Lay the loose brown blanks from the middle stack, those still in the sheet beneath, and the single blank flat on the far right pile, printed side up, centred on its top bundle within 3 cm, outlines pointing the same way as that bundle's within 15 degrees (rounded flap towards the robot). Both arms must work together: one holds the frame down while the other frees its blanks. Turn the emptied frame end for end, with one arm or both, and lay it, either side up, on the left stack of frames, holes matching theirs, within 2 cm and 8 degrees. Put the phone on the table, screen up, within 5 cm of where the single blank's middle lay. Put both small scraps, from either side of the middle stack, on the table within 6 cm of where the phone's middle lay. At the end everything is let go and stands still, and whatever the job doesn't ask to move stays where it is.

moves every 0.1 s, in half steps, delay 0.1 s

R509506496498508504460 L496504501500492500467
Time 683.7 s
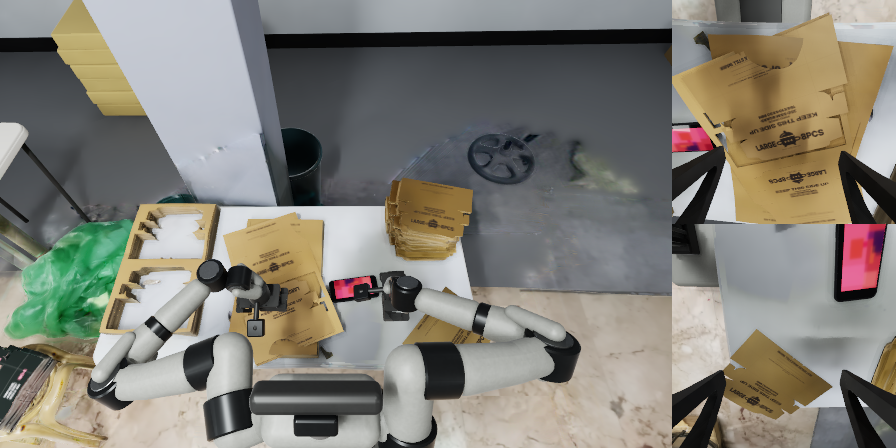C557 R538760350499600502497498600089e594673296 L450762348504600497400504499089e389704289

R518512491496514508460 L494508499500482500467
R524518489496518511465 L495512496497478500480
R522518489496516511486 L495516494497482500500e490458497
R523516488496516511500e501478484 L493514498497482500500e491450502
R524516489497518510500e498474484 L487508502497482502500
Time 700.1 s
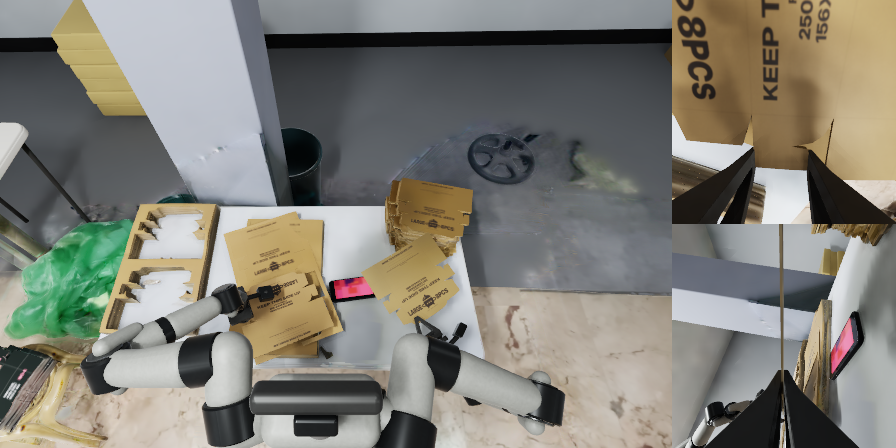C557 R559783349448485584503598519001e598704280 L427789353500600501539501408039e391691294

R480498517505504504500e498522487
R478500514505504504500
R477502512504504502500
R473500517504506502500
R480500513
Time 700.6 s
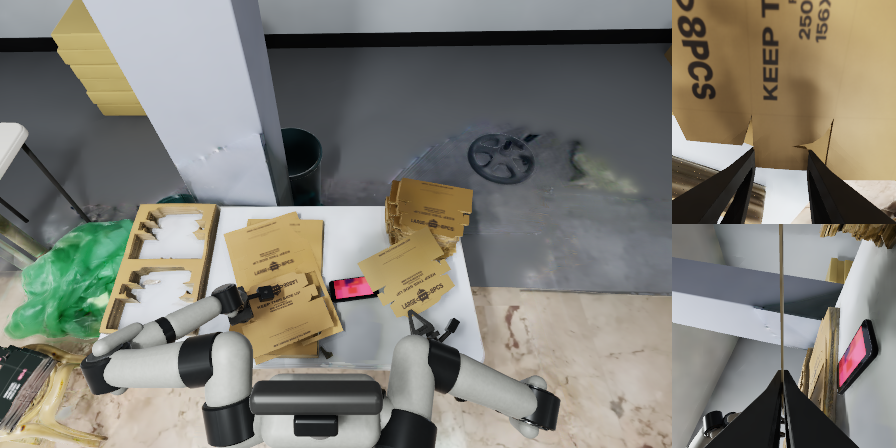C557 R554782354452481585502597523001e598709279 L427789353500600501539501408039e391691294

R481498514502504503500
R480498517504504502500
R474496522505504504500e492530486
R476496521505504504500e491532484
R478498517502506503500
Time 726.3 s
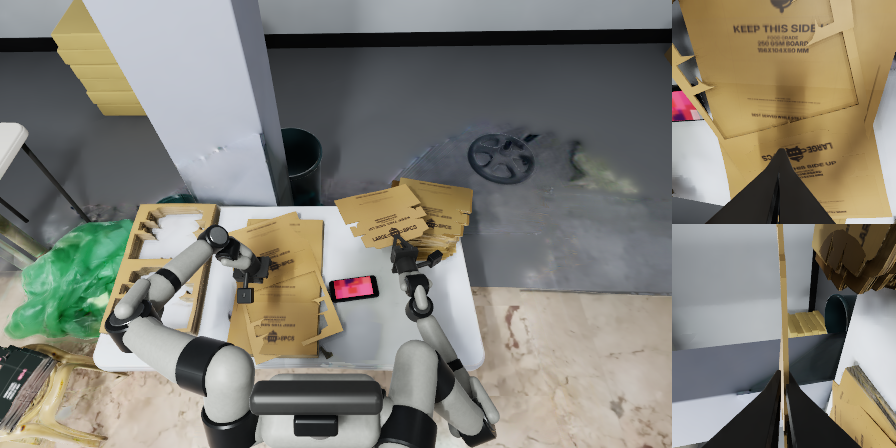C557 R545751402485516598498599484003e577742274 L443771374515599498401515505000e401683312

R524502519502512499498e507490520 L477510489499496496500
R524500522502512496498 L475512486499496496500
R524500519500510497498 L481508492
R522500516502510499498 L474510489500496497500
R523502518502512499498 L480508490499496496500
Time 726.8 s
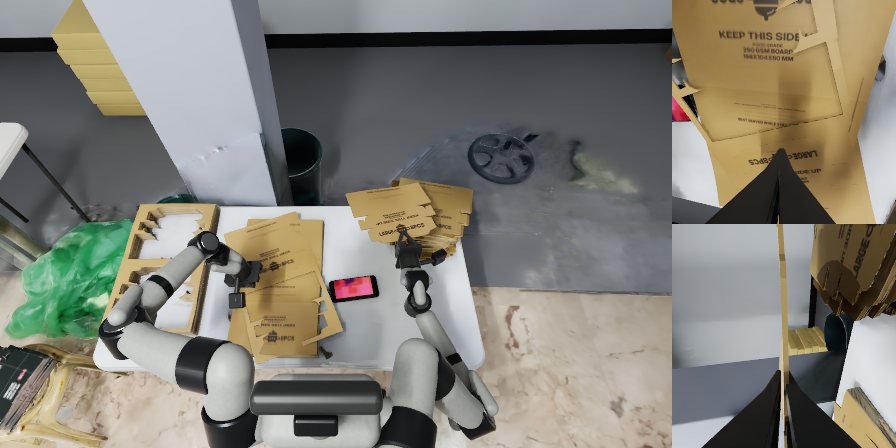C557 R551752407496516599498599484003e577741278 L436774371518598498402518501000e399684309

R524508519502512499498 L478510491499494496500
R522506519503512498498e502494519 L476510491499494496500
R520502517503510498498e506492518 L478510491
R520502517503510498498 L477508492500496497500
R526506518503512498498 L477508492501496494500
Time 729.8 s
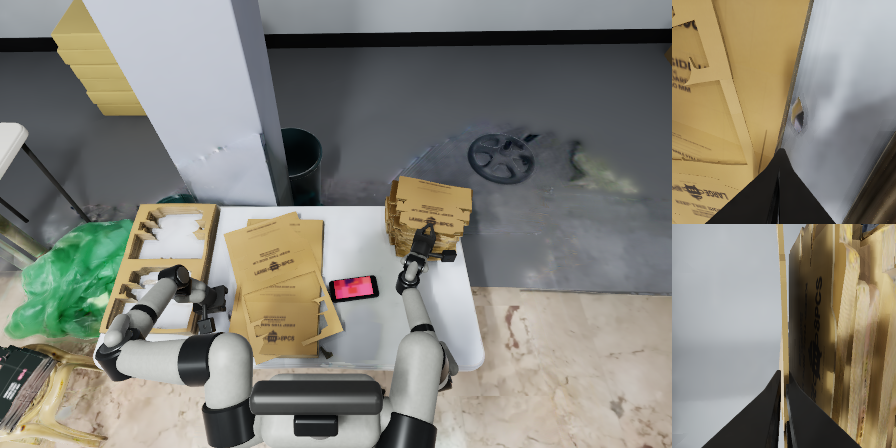C557 R579774427542510590498599490003e559744302 L410796360526597499404525486000e394696301

R509508518 L508530504
R506510518 L508532501
R506506518 L508528504
R504504509489500508518 L508514504
R502502503477496512518 L508504504
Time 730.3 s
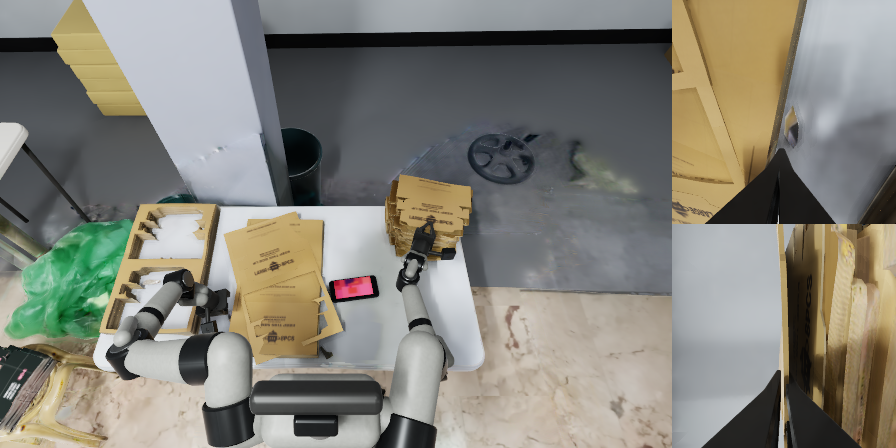C557 R580777431541508591499600491003e556742306 L410803360526597499404525486000e396700303

R504496502472494513514 L506500505
R507492502472494513500 L505498504
R498494504472492513500 L506498505
R495492504472492513500 L505500504
R494492492488492507500 L505500504
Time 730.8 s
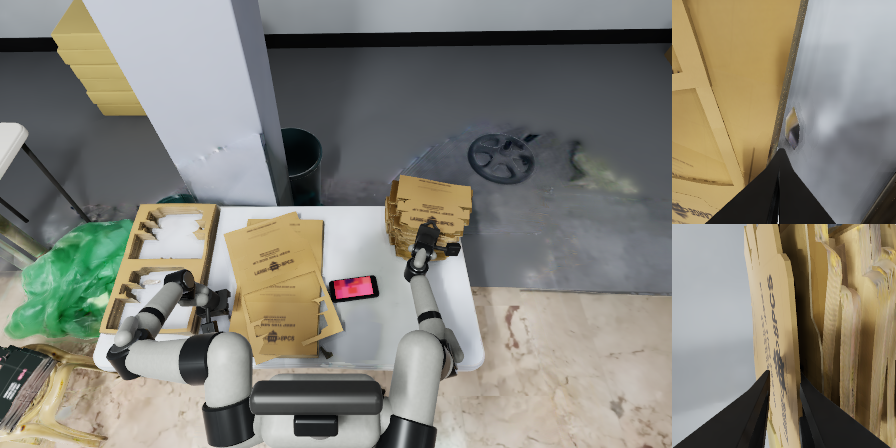C557 R581779430535538586486593465019e562739307 L410803360526596499405526486000e396701303

R493490480500492500500
R490504470503492498500
R495518464500494497500
R495512474
R496504478504494499500
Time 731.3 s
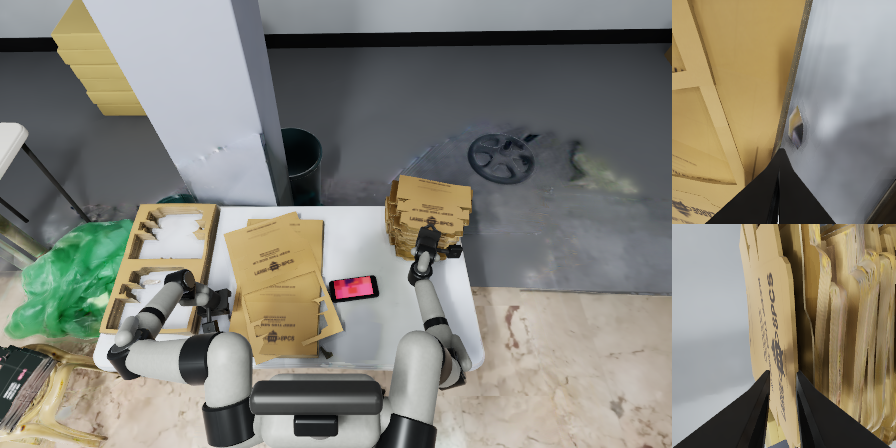C557 R579778425530540587487592462019e566740302 L411803361527596500405527486000e396701303

R495500476509494498500
R493506470508492497500
R499514466505494496500
R504508475
R503500480506496498521
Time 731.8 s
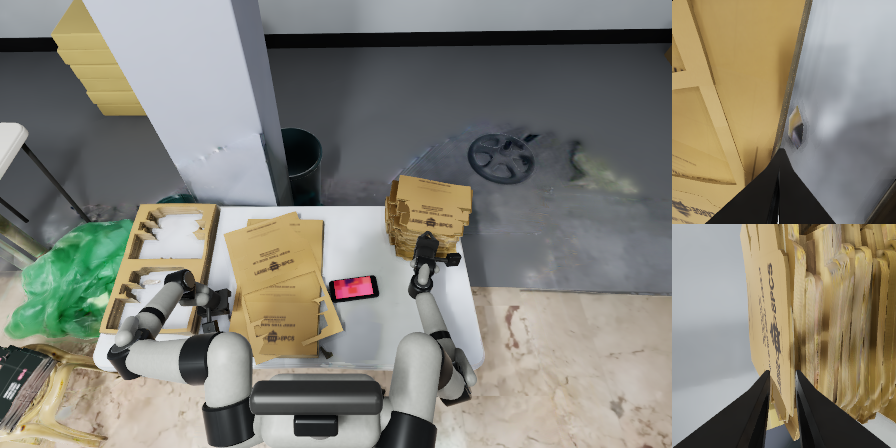C557 R576779419526535590490594467019e568743294 L411803361527596500405527486000e396701303

R500494480510494497521
R501498477510494497512
R498506477508494497500
R500504480506496498500
R501496484508496497500
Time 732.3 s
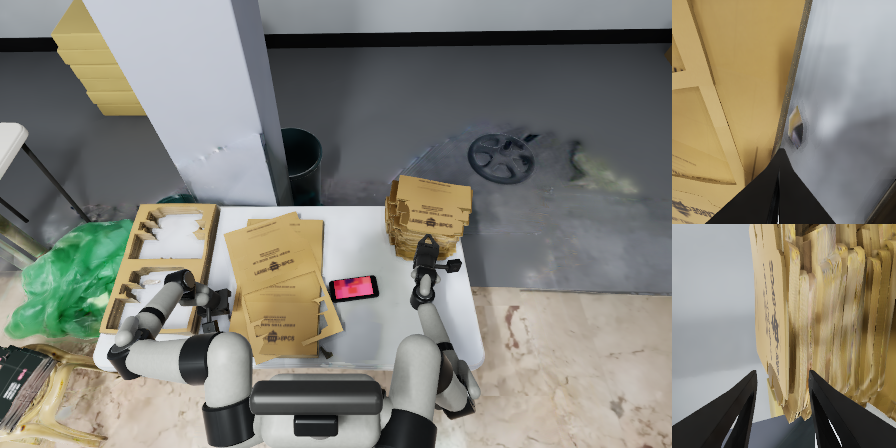C557 R575778415523528593493596473039e570744288 L411803361527596500405527486000e396701303

R503496490506496498500
R501496492
R503494490504498499500
R501490492e495508484
R502496489504496499500e494508482
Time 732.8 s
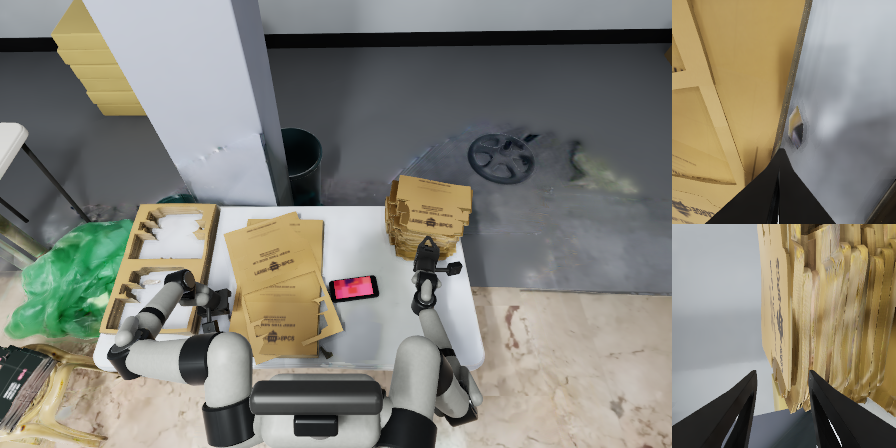C557 R575777413520523595495597478039e570745284 L411803361527596500405527486000e396701303

R499496488
R496496491
R500492493503498498500
R502490493505496496500
R503494490503496498500
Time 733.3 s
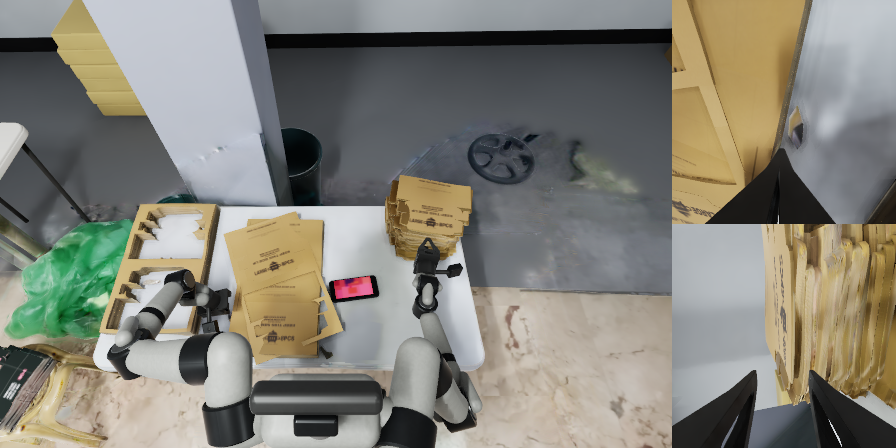C557 R574776411518521596495598480039e570746281 L411803361527596500405527486000e396701303

R502494489503496498500
R500492490e494508485
R503492490504498499500e492508486
R500496493
R496500495
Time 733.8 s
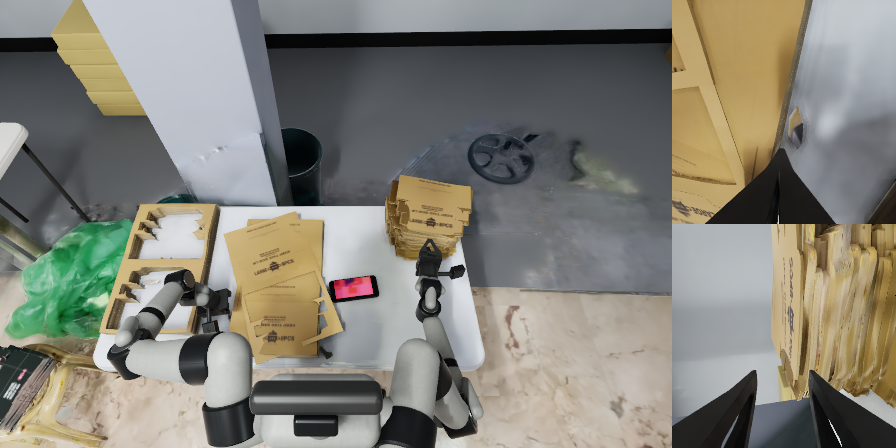C557 R575774409516518597497598482039e570747278 L411803361527596500405527486000e396701303

hold
R500496500
hold
hold
R494500499500484493540 L499510498
R486502498498470484540 L499522496
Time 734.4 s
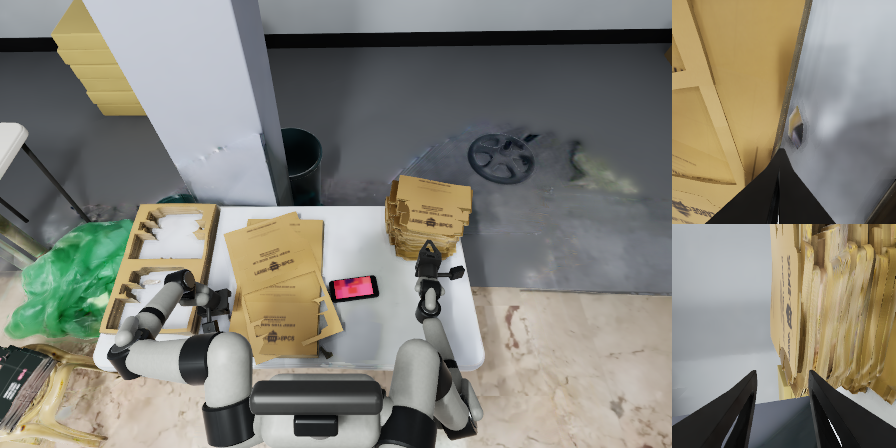C557 R574775408516518597497598482039e570747278 L411803361527596500405527486000e396701303

R494508495496466478536 L501530494500498500500
R496514495494468479517 L505530494
R496512495494466479507 L502524496
R494504499497466480500 L502522499499498498500
R494506499496466478500e526472515 L500520500
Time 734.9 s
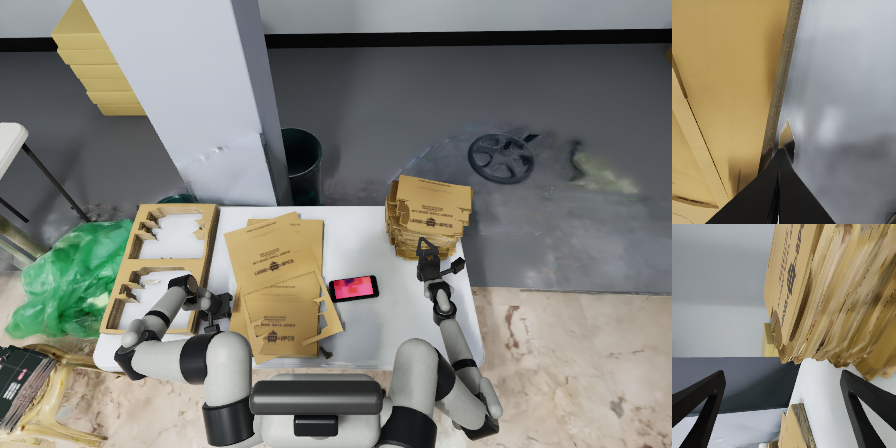C557 R568776407487520597518597483089e580740278 L410810360527596500405527485000e397705303

R493510498496466478500e524472519 L503518498
R495510496496466478500 L496510498500500510500
R496506498496466478500 L485508496500500520500
R489508498494466479500 L471508501501502529500
R490510497494466479500 L466506501500500530500
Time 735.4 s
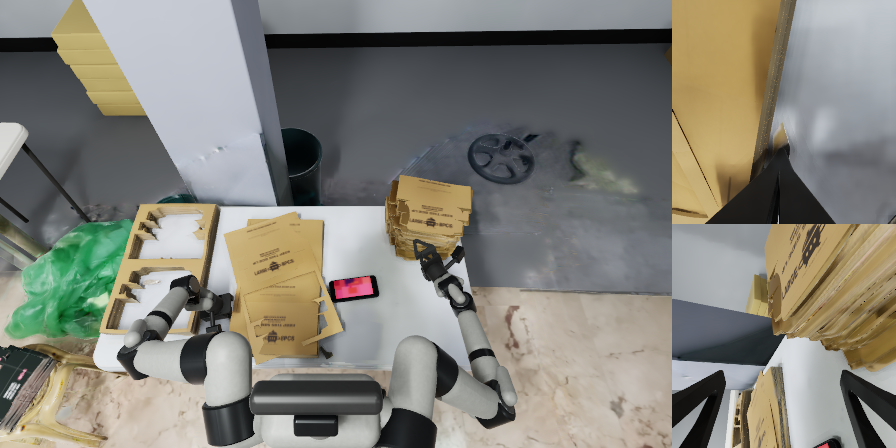C557 R565777406461526588539592489089e586732283 L410811360522598500404521485000e398706304

R492510496496466478500 L457506502501498534500
R493506498497466480500 L447506499503498538500
R492506496497468480500 L454494495500498527500
R492508496498470481500 L463482487498498514500
R496506498499480486500 L476482488498498507500e486486485
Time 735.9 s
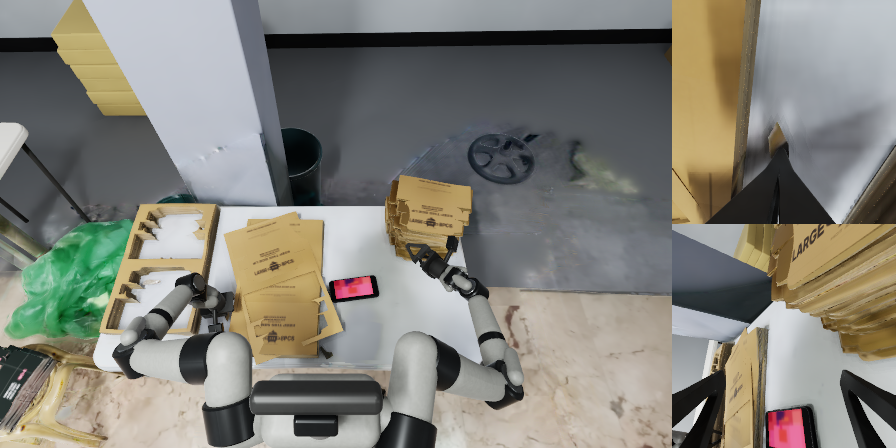C557 R561780404442537573555583502089e589724292 L404811362502600502401502484000e398704304

R493508498498478484500 L496478495483500500532e507506512
R484512492497470482500 L509474498466502495532
R482510493497466480500 L516476501461500494524
R483506498501468477500 L521470514465502493506
R479504498502468479500 L517482512480502497500
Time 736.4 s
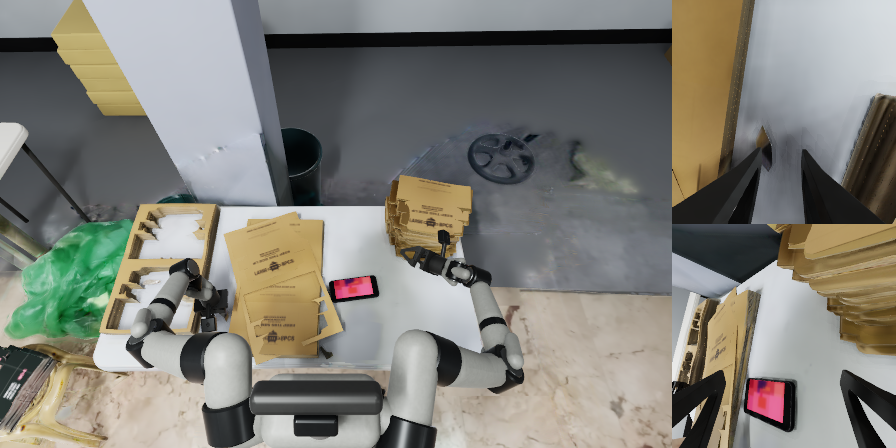C557 R558782402433548556566573517089e588718299 L402806359503598478401499483031e402706310

R478508494500466480500 L520494507494502495500
R478512491499466478500 L508498501
R477510492501468477500 L501500494e507486510
R475508493502468479500 L498500494e506482511
R476510491502468479500 L498496504
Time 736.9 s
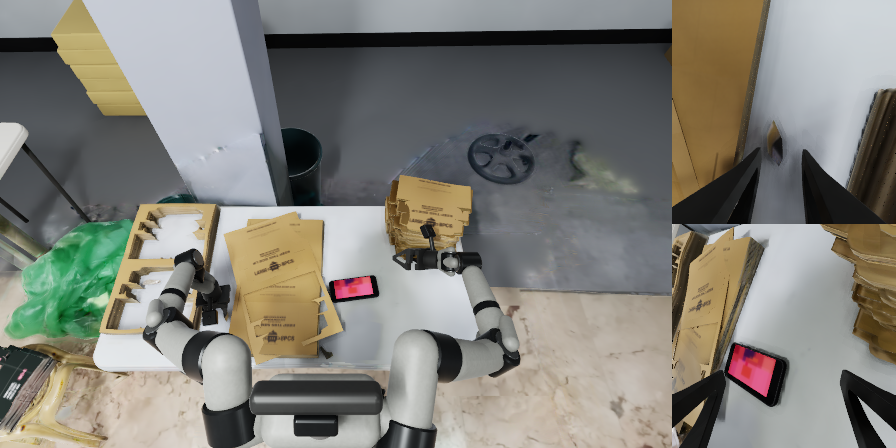C557 R553784400429560538570561536089e586714306 L404805360505596473401501484032e408707316

R478512491502470479500 L501492512
R477510489503470480500
R486506495503482488500 L502502496
R486506495503482488500
R481512492504476482500 Le507486510
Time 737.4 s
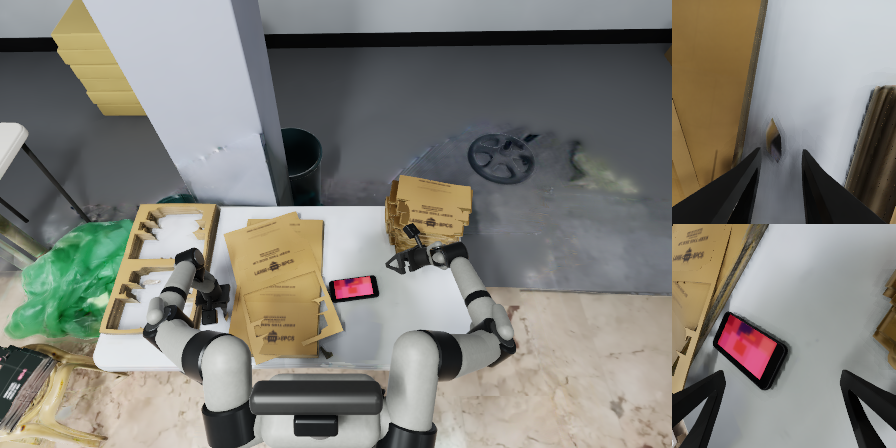C557 R547787397433571521568549555089e584711311 L404804360504596473401500485032e408706317

R476506495503480488500 Le508484511
R476502498506480488500 L498496504
R478506494505474484500 L501498504
R475504493503478488500 L500502497
R475502496506478488500 L499502496
